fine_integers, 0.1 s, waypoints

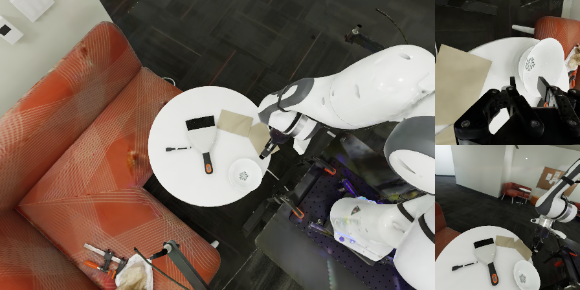R 371 -18 124, -5 50 -86, -4 86 50, 40. Camera 414 239 998, 15 -18 -97, -77 -64 0
37072,-1813,12381,728,-29963,-8064,3966

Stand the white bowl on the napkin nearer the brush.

37680,-1457,11471,945,-29998,-8664,3941
